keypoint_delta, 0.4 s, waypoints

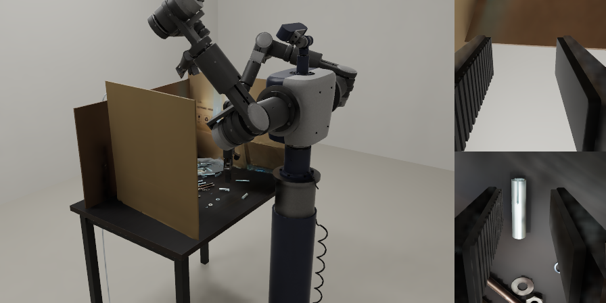R 4 805 1848, -1 100 -3, -14 -4 -99, 25. L -175 324 1843, -27 53 80, -86 25 -45, 33. Camera 870, 0 34 94, 100 0 0

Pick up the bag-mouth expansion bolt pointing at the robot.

R453511619525496516487503521 L500500500496501498504499502
